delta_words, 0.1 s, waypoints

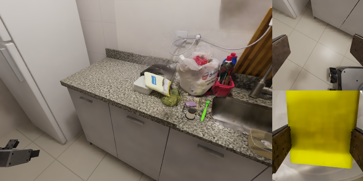R 733 680 374, 9 99 11, 67 2 -75, 63. L -460 520 286, -4 83 56, 100 3 3, 78. Base. Camera 716, 0 58 82, 100 1 0

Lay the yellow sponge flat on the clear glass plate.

R down 1 tipaway 0 close 4 L left 1 tipaway 0 B500500500
